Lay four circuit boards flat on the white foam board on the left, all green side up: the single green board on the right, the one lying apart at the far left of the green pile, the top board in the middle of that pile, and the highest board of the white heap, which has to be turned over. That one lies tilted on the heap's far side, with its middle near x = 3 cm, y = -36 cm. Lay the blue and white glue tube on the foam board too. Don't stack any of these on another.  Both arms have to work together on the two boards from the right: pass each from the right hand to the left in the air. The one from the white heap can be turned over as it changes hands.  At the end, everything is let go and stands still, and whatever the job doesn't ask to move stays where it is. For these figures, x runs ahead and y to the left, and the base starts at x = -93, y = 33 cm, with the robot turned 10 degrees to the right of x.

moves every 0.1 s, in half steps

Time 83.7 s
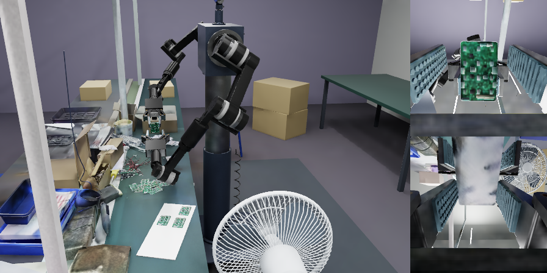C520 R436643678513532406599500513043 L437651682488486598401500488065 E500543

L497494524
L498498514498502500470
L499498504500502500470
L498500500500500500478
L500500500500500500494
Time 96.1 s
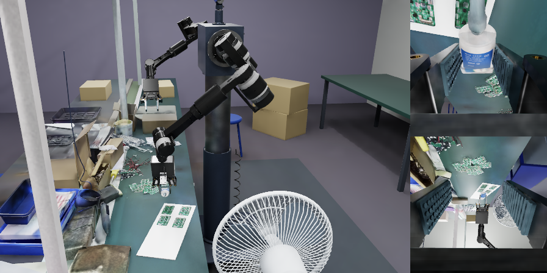C520 R423644750511563423599500514056 L455697605498591542400500497033 E500543

L507510372500500500490
L507514372
L507518372500498500504
L508524374
L508528378500500498490
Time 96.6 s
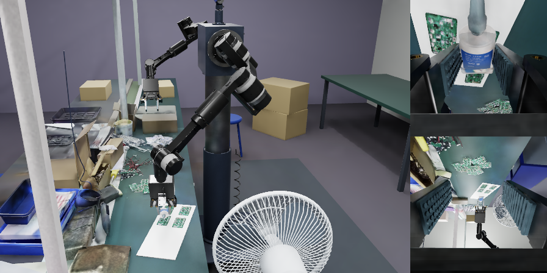C520 R423644750511563423599500514056 L457702569498591542400500497033 E500543

L506534396
L503540416500500500504
L502542452
L500540482
L500530500502500498490
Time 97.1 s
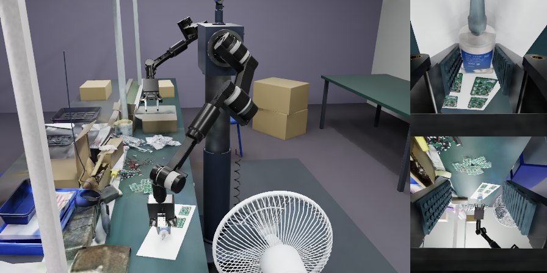C520 R423644750511563423599500514056 L458712554499591542400500497033 E500543

L500522502
L500510502500500500504
hold
hold
L500500500500500500490
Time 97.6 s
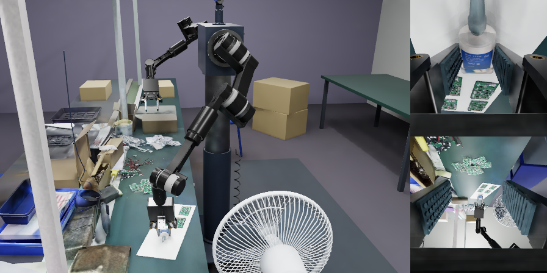C520 R423644750511563423599500514056 L458714554499591542400500497033 E500543

hold
L500500500500500500523
L500500500500500500523
L500500500500500500519
L500500500500500500506
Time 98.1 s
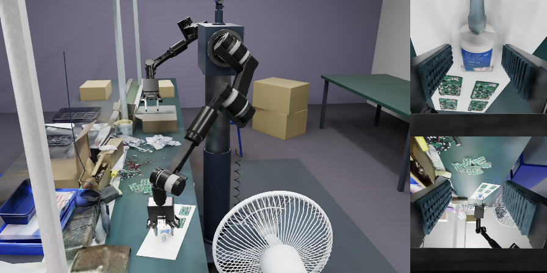C520 R423644750511563423599500514056 L458714554499591542400500497054 E500543

hold
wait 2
L499480496
L499462492
L500436482
L503418480
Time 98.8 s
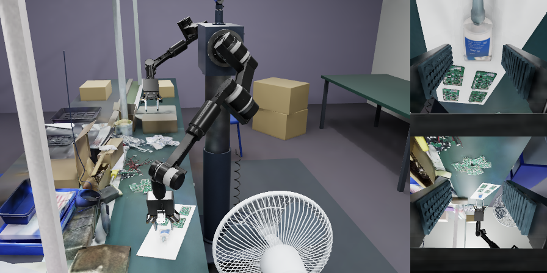C520 R423644750511563423599500514056 L459705552500591542400501497054 E500543

L501426480
L500440484
L501468490
L501492496
hold
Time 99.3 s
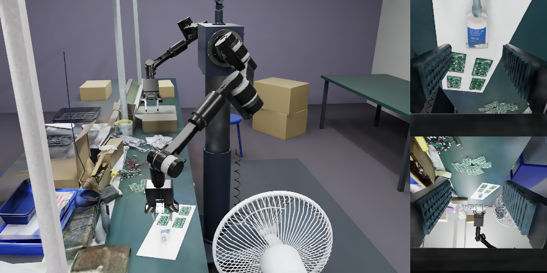C520 R423644750511563423599500514056 L458694550499591542400500497054 E500543

hold
hold
hold
hold
hold
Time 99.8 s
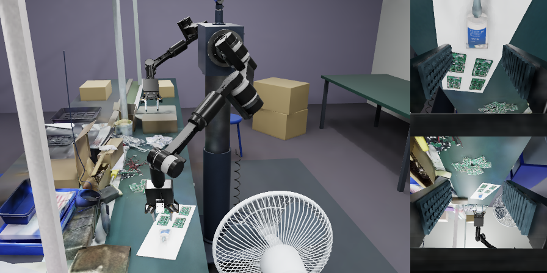C520 R423644750511563423599500514056 L458694550499591542400500497054 E500543

hold
hold
hold
hold
hold
